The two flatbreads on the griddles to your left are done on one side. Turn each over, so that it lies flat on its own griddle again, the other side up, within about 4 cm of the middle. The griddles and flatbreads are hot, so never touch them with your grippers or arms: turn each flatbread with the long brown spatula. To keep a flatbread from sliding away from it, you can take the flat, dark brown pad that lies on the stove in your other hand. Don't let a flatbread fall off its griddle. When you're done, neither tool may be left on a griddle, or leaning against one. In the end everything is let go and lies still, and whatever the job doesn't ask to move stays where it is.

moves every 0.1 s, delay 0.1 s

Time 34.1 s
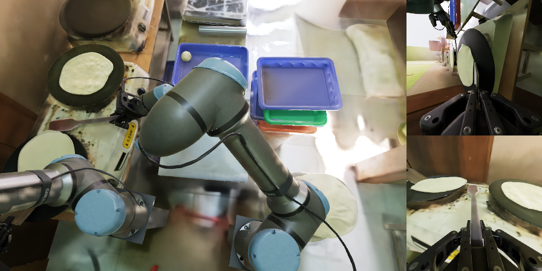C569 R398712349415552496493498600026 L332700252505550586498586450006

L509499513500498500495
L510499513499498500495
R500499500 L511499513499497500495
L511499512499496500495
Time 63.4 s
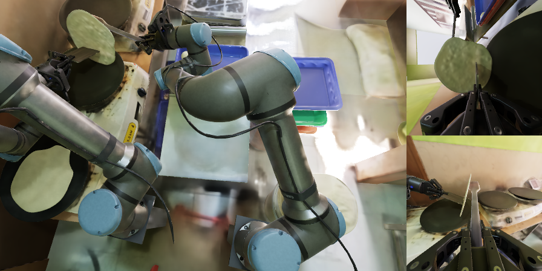C569 R430678422415540533537501593024 L361683408528541587490591461006

L501496501
R499498499 L501498500
L501497501
R500499499500499500490 L501497501
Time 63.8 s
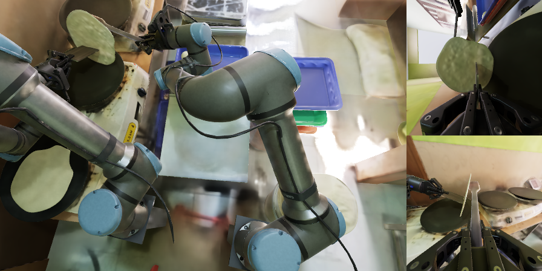C569 R430678422415540533537501593024 L361682408527540588491592461006

R500499499 L501497501501500499495
L500496501
R500498501 L500496501
hold
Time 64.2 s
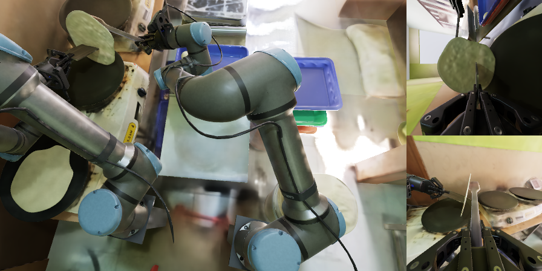C569 R430678421414540533536501593024 L362681408528539588492592462006

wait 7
R500502498500500501490 L501494499501500498495
R500504497501500502490 L503488499502500497495
R499506495501500503490 L504483499502499496495
R499510495501500503490 L505484500502499496495
